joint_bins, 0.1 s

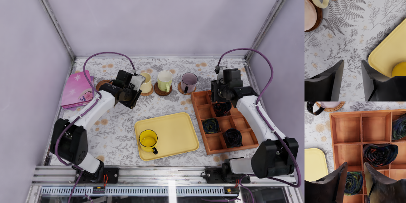R joints 7 78 64 -37 0 0, 338 -265 167, 63 7 -78, 11 -99 0, 32. L joints -24 89 68 -38 7 9, 328 148 133, 44 -31 -84, -59 -81 0, 32. Camera -177 38 976, 52 1 -86, 0 -100 -1

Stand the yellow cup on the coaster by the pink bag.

128 128 128 128 128 128 93 124 124 125 128 128 127 95
